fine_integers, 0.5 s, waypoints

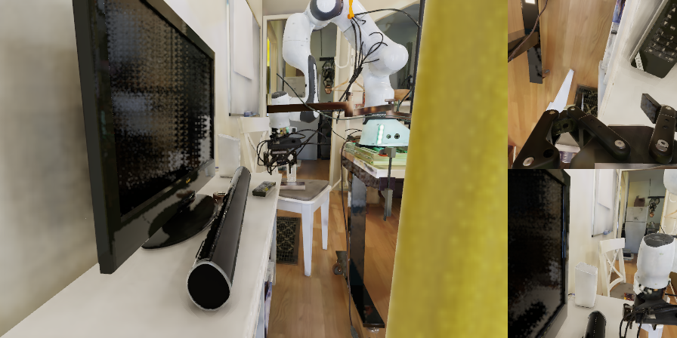R 406 52 55, -4 -19 -98, 99 14 -7, 80. Camera 403 1216 319, 10 -97 -21, -99 -10 0
40646,5156,5489,19788,23034,-2675,7966

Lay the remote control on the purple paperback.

46106,16632,6275,23524,18617,1614,8011
